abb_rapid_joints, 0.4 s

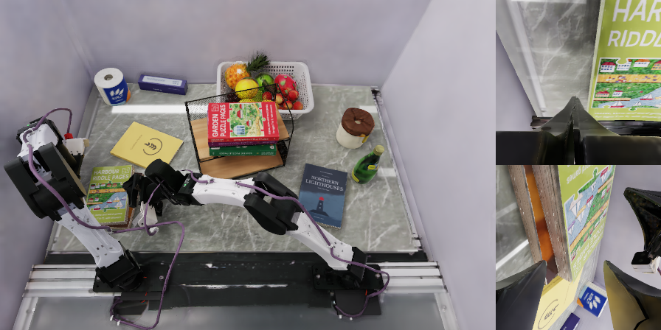R joints 66 146 114 -4 -22 -106, 252 329 73, -3 84 -54, -3 53 84, 64. L joints 33 112 83 -62 0 31, 263 509 69, -1 -2 -100, 5 -100 2, 0. Camera -187 9 973, 51 -3 -86, -2 -100 3
T_ROB_R: MoveAbsJ [65.8,146.5,113.8,-4.1,-22.3,-105.9], vmax, fine, tool0;
T_ROB_R: g_MoveTo 64.1;
T_ROB_L: MoveAbsJ [33.3,112.4,82.6,-62.2,0.2,31.1], vmax, fine, tool0;
T_ROB_L: g_MoveTo 0.5;

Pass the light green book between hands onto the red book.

T_ROB_R: MoveAbsJ [65.9,151.2,115.3,-2.6,-22.2,-106.0], vmax, fine, tool0;
T_ROB_R: g_MoveTo 64.4;
T_ROB_L: MoveAbsJ [33.4,115.2,78.9,-54.4,0.0,31.6], vmax, fine, tool0;
T_ROB_L: g_MoveTo 0.0;
